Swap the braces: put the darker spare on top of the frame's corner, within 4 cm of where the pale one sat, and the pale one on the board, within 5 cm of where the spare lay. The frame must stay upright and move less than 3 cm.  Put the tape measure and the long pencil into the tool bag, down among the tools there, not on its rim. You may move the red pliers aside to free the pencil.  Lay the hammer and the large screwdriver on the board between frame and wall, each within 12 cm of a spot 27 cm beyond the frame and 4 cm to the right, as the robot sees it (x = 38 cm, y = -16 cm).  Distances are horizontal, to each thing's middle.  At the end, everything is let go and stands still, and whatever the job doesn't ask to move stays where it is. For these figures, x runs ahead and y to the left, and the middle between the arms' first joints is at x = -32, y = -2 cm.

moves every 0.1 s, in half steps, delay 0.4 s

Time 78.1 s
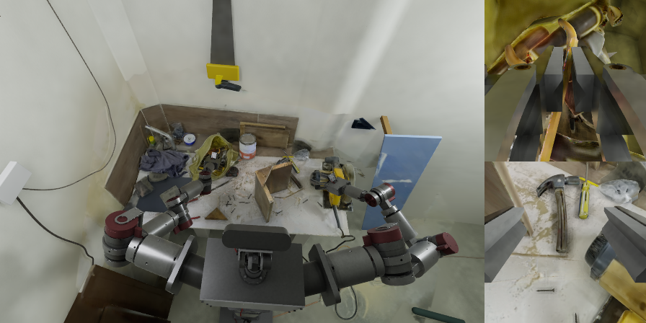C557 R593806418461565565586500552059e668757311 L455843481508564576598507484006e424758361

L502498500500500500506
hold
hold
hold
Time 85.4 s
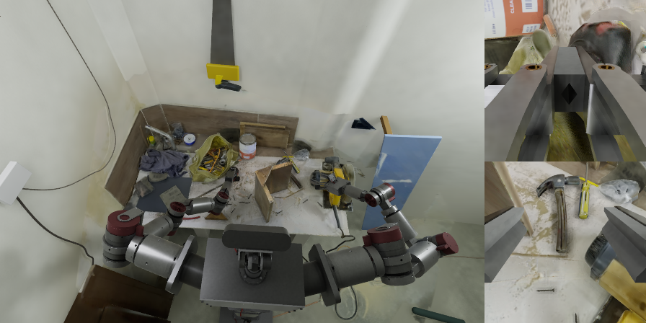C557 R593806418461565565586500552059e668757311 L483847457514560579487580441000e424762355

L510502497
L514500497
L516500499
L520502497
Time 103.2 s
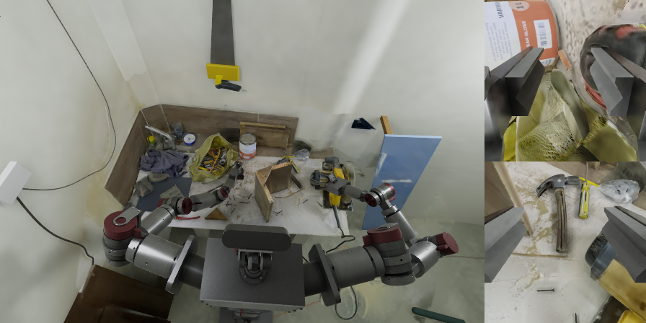C557 R593806418461565565586500552059e668757311 L492847461524557578480582446038e431756359

L504502496498502498500e495496508
L504502496e495496508
L506502496
L510502493
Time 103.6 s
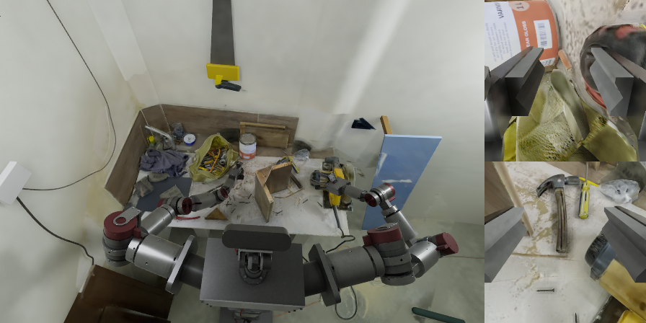C557 R593806418461565565586500552059e668757311 L492847461524557578480582446038e431756359

L513502491500502500500
L515502489
L517502487
L517502487500502500500
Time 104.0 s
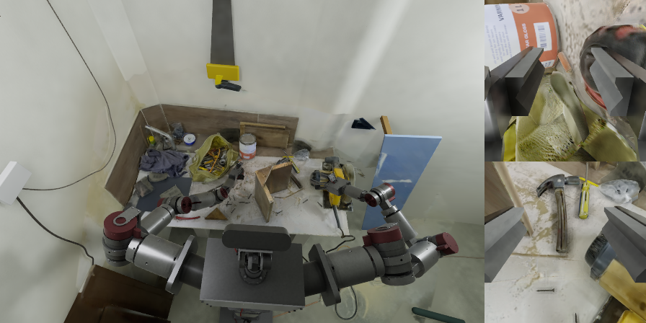C557 R593806418461565565586500552059e668757311 L493847460525558578480582446037e431755359

L515502485e506496500
L515502485e506494502
L513502485
L513502483
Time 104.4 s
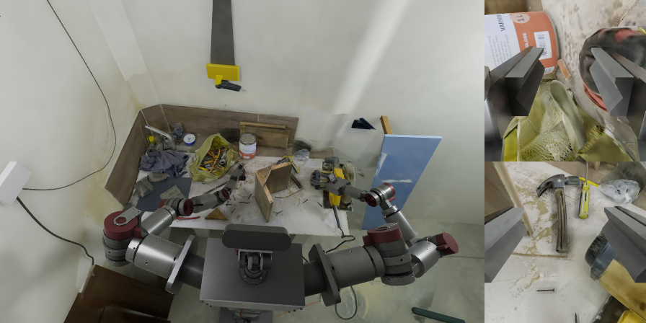C557 R593806418461565565586500552059e668757311 L496847458526557578480582446038e433756357

L509502483
L507502481498498500500
L505502480
L505502480
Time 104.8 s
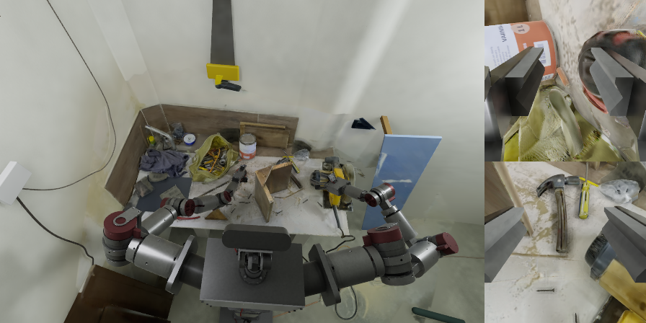C557 R593806418461565565586500552059e668757311 L498847456526557578479582447037e434755357

L503502482500498500500
L499502482e496500500
L501502482
L499504484
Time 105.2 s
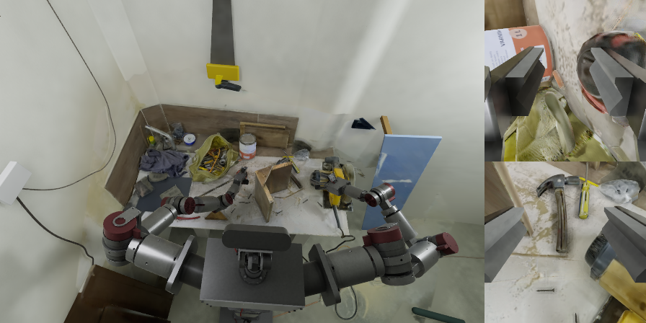C557 R593806418461565565586500552059e668757311 L500847452525557578480582446037e434753358

L499502488
L499502492498498500500
L500502496
L502502498
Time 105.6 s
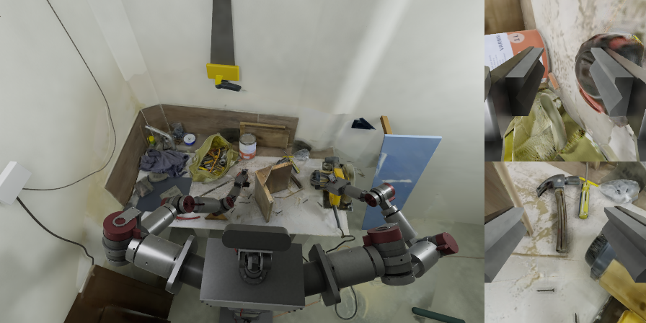C557 R593806418461565565586500552059e668757311 L500847448525557578480582446037e434753359

hold
hold
hold
hold
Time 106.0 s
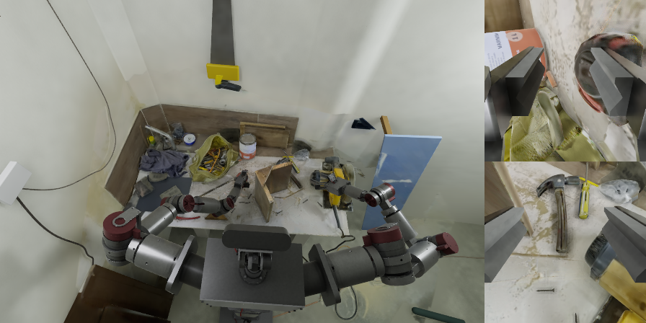C557 R593806418461565565586500552059e668757311 L500847447524558578481582445037e434752359

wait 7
L500502496
L499502492
L499502490
L499502486
L499502482
L499502480
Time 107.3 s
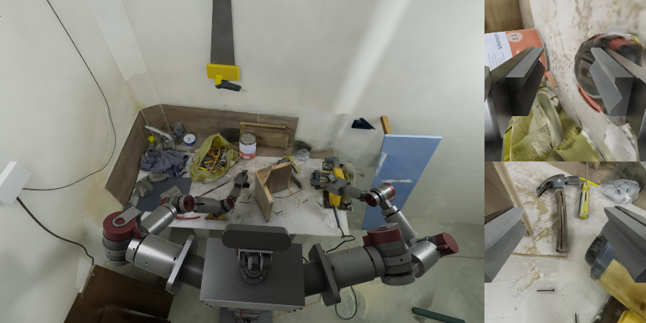C557 R593806418461565565586500552059e668757311 L500847447524558578481582446037e434752359

L499502484
L499502484
L499502488
L499502492
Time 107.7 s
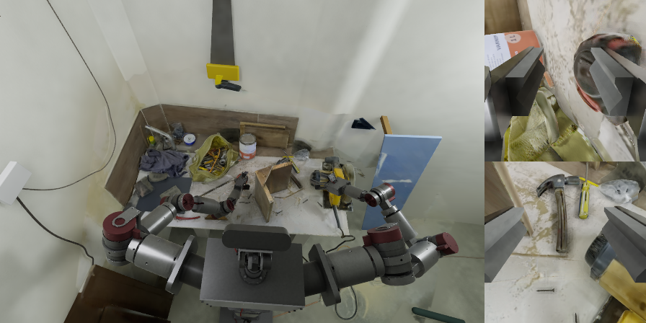C557 R593806418461565565586500552059e668757311 L500847444524558578481582446037e433751361

L500502496
L500504498
hold
hold
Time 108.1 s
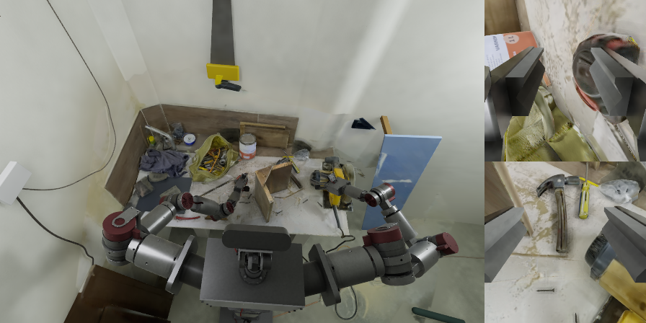C557 R593806418461565565586500552059e668757311 L500847441524558578481582446037e432751361

hold
hold
hold
L500502496
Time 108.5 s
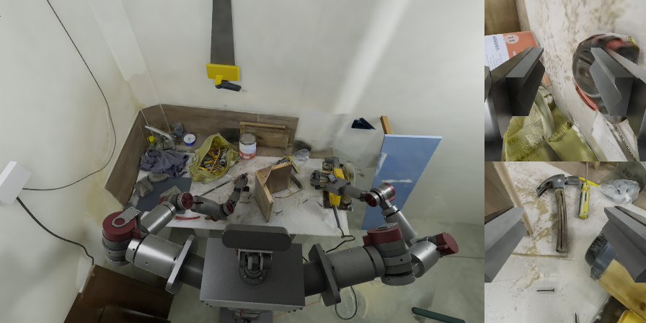C557 R593806418461565565586500552059e668757311 L500847441524558578481582446037e432751362

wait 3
L500500498
L500494498
L500488500497494492508
L500484502493488484508
L496482502488480475513
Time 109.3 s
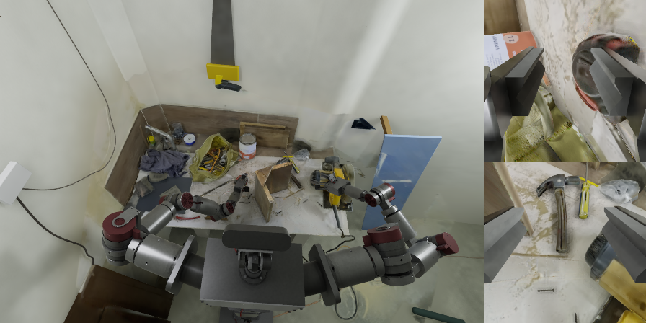C557 R593806418461565565586500552059e668757311 L500847441524558578481582445037e432751362

L494482502484472467509
L492484503481468461512
L494486502479464455509
L492488503477462456513
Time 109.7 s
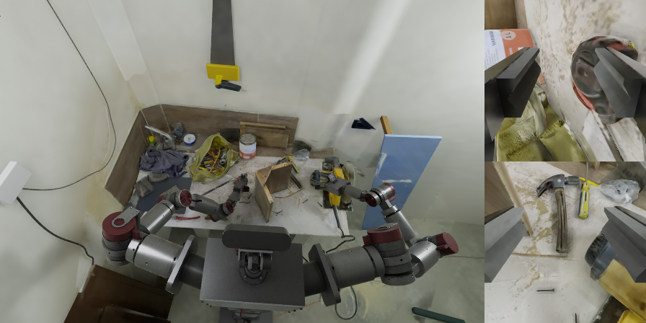C557 R593806418461565565586500552059e668757311 L499846439524560576492580440045e430749364

L492488501477462458509
L490488501477464456512
L490490501477464456508
L486494501477462458512
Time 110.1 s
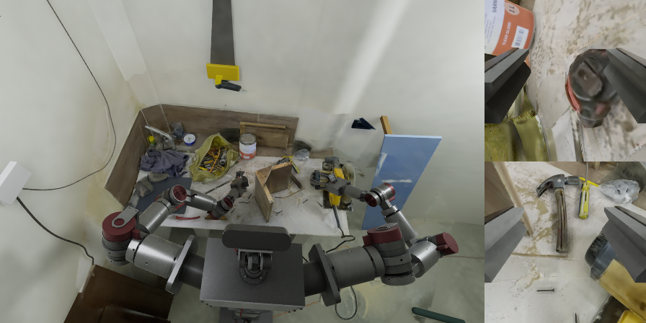C557 R593806418461565565586500552059e668757311 L499842440525564573532566432060e424748368

L488496499477462456509e458524495
L488498499481468461506e459526493
L486502497482472467500
L490502499486480477500
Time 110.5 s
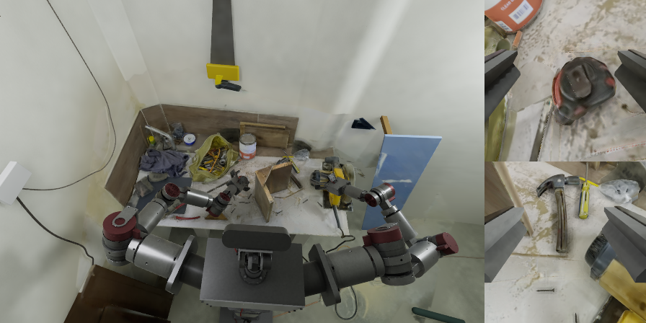C557 R593806418461565565586500552059e668757311 L497840440527568568569536437074e417749370

L492500501493488486500
L498500500498496494500
hold
hold
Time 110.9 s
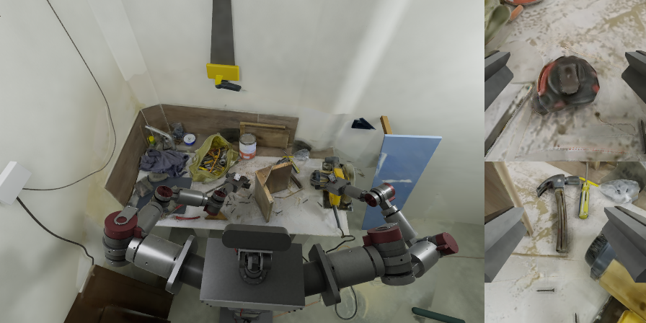C557 R593806418461565565586500552059e668757311 L495840439530570565588505453080e409753369

hold
hold
L498508500498500502500
L498516500494502506500
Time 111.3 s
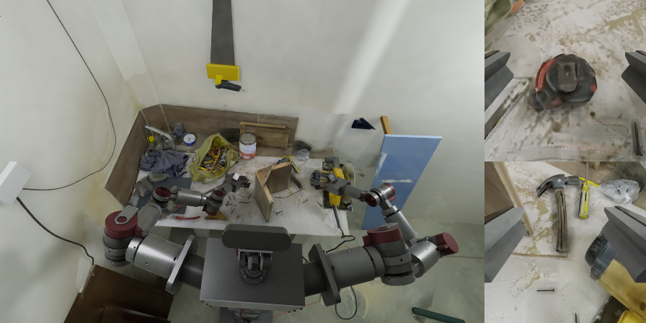C557 R593806418461565565586500552059e668757311 L494840439531570564590501456080e408754369

L502528500491506511500
L504536500487508511500
L506542504489508509500
L507542508491506509500
L508540505494502504500
L513532509
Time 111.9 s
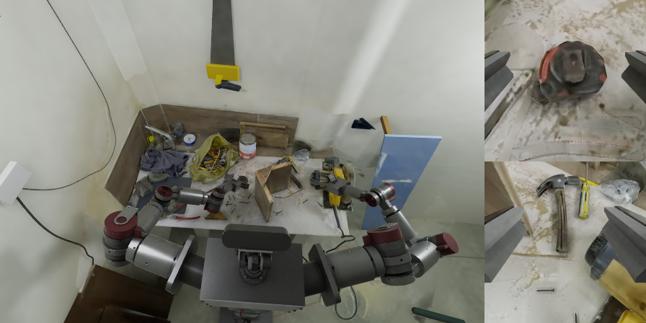C557 R593806418461565565586500552059e668757311 L493846439528575559588504453080e411753369

L510528505
L510522505
L506516504
L506510500
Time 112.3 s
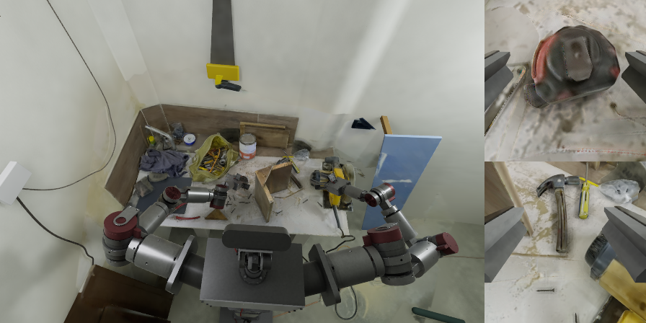C557 R593806418461565565586500552059e668757311 L494854441527579555586506450080e419752367

L502504500500502500476
L502500498500500500476
L500500500500500500484
L502500500500500500486
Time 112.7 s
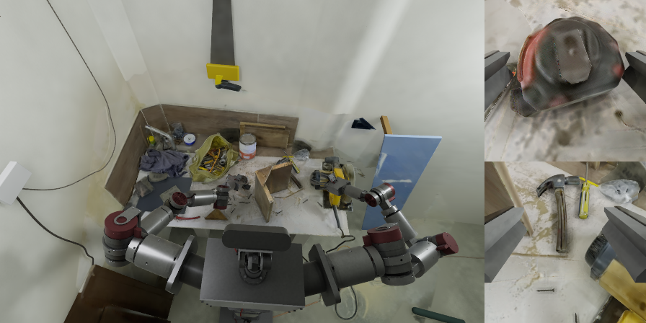C557 R593806418461565565586500552059e668757311 L495858443527579555586506450081e425754362

L500500500500500500486
L500500500500500500486
L500496500
L502492498
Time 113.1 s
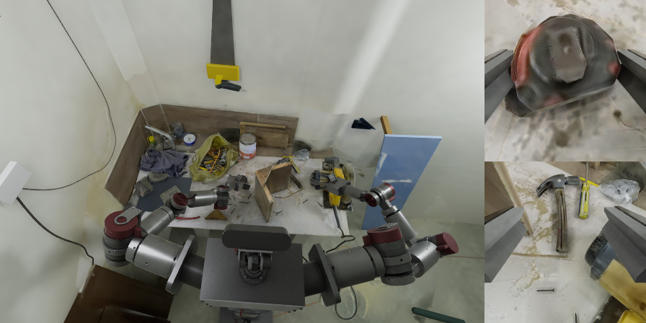C557 R593806418461565565586500552059e668757311 L495858442527579554586505450072e426755362

L500478498
L498468496
L496454498
L496444494
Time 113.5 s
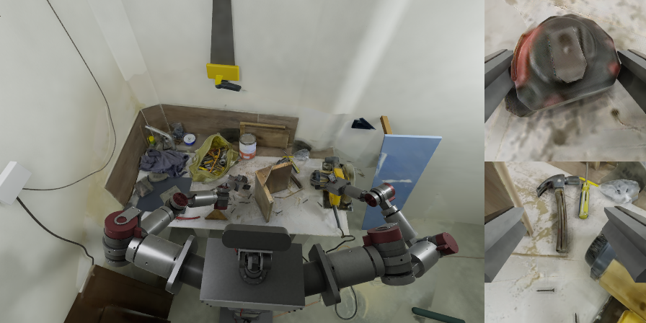C557 R593806418461565565586500552059e668757311 L496858441527580554586505449072e425754362

L496444498
L496450496
L498464496
L498476500
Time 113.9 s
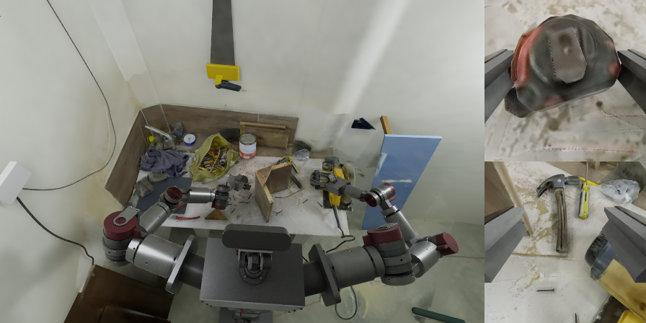C557 R593806418461565565586500552059e668757311 L496851439527580554586505449072e420751367

L498488502
hold
hold
hold
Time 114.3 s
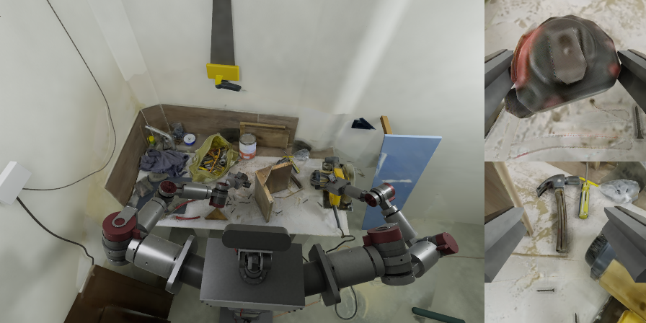C557 R593806418461565565586500552059e668757311 L496842438527580554586505449072e415747372

L496486502498496500490
L492470505498492498490
L481446517498484494490
L466430526497478492490
L443428542495472490490
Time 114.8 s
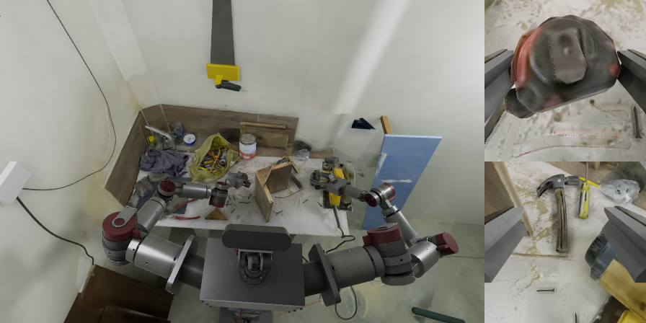C557 R593806418461565565586500552059e668757311 L495841438527580554586505450072e414746373

L424432556495466490490
L406456567495464490490
L399480571495466488490
L397508571495466488490
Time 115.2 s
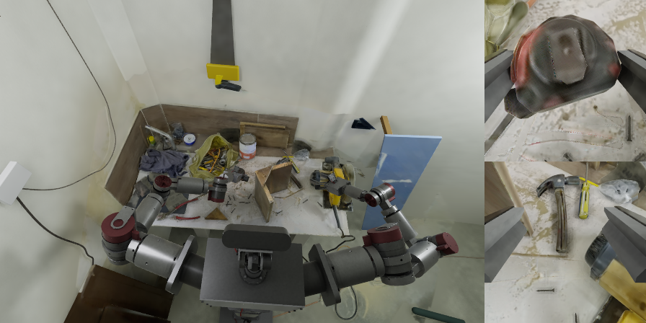C557 R593806418461565565586500552059e668757311 L490830441523580555592500462072e410741376

L401528569493468490490
L422550556493474492490
L443562546498478494490e515534485
L470566528498488496490e529538482
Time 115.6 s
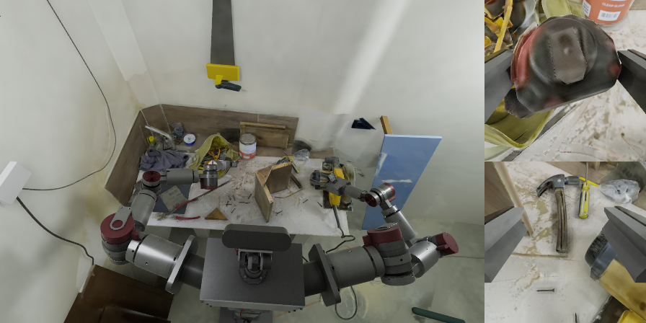C557 R593806418461565565586500552059e668757311 L471822455515581557599491487072e400738379

L491568511
L500552504
L502538500
L504524498
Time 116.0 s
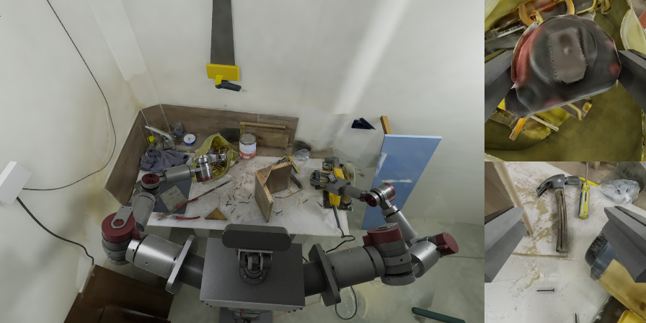C557 R593806418461565565586500552059e668757311 L454832468508582557599486506072e399742377

L504514496
L500506498500498500514
L500502500500498500508
L502500500500500500505
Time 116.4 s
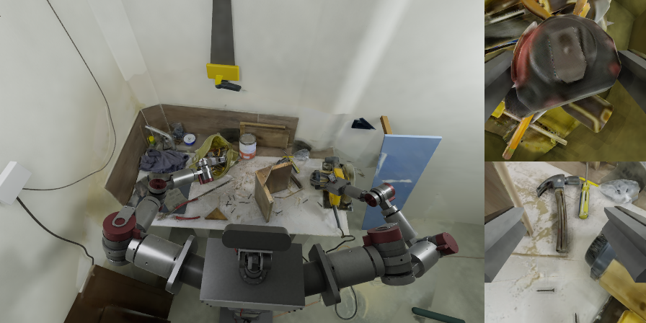C557 R593806418461565565586500552059e668757311 L454842469509582556599485507072e405746374

hold
hold
hold
hold
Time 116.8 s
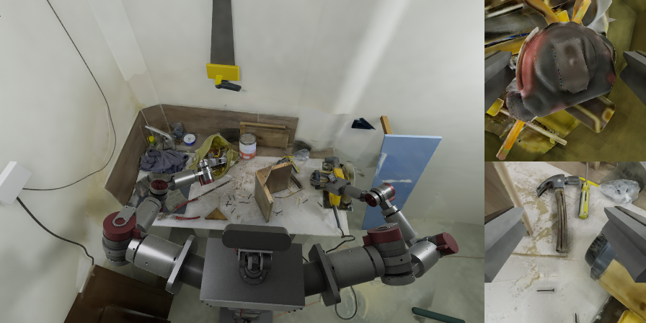C557 R593806418461565565586500552059e668757311 L454843469508582556599485508079e406747374

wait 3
L498490500
L500480500
L500460498
L496442496
L489428483504504502500
L485420465506508504500
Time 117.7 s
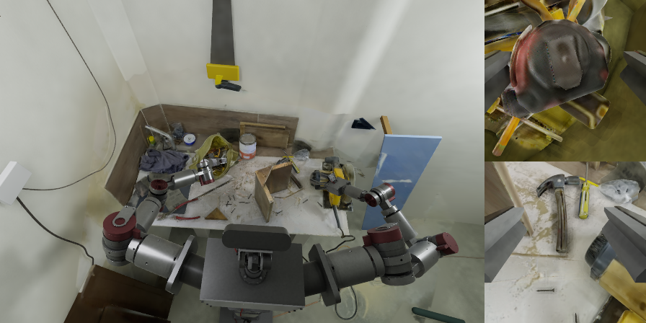C557 R593806418461565565586500552059e668757311 L455842468509582556599485507079e405746374

L470426446509510507500
L465430430513514507500
L458438417513516509500
L453448407513516509500
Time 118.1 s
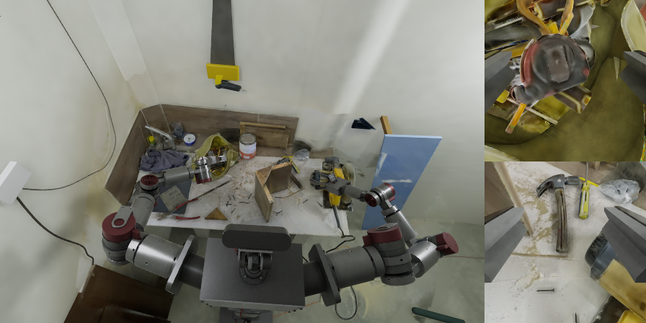C557 R593806418461565565586500552059e668757311 L455830464510582557599485505079e395742377

L457450405515516509500
L457452403513516509500
L462460414511516509500
L465466424511514507500e455522463
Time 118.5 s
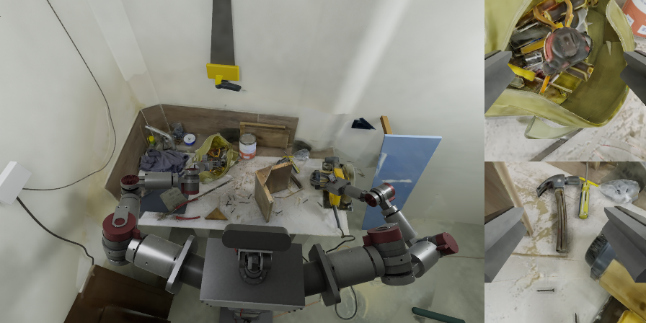C557 R593806418461565565586500552059e668757311 L449814448512577563599490492079e377740375

L474476448506508506500e470526468
L483492463502504502500
L495496482
L496500496
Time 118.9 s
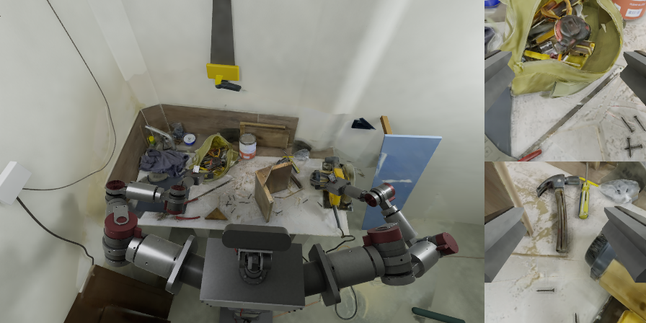C557 R593806418461565565586500552059e668757311 L442804429516571568598498479079e364741369

hold
hold
hold
hold
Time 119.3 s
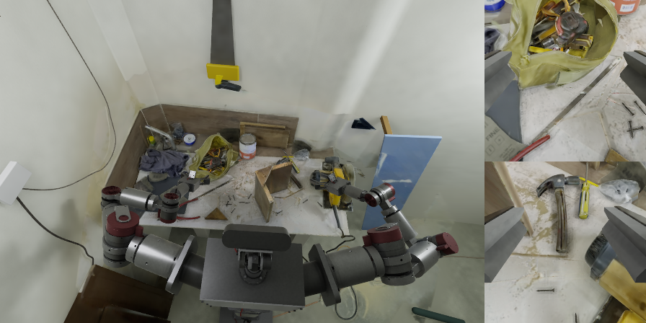C557 R593806418461565565586500552059e668757311 L439801422518570569597500476079e360744365

hold
hold
hold
hold
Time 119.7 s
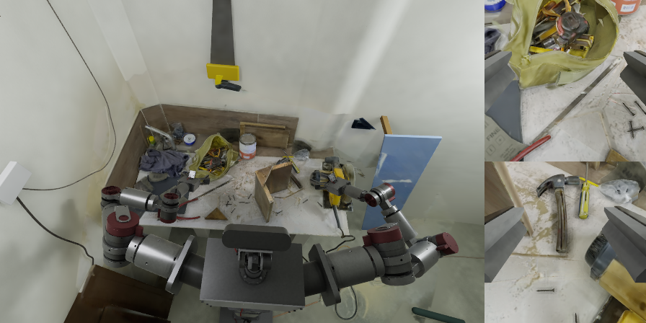C557 R593806418461565565586500552059e668757311 L439801422518570569597500476079e360744365

hold
hold
hold
hold
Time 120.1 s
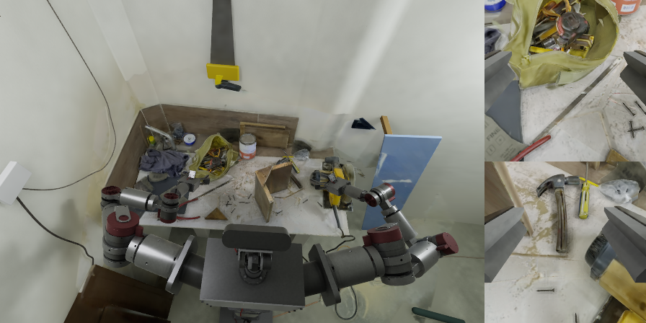C557 R593806418461565565586500552059e668757311 L439801422518570570597500476079e360744365

hold
hold
hold
hold
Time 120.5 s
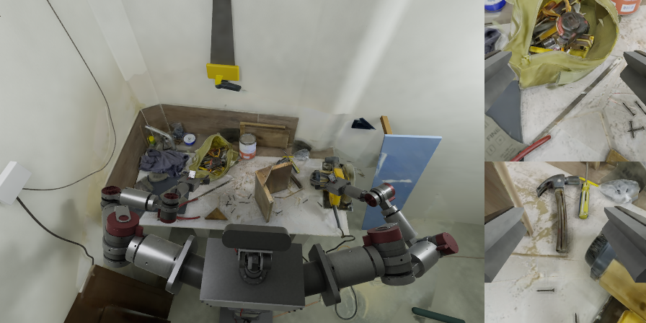C557 R593806418461565565586500552059e668757311 L439801422518570570597500476079e360744365

done
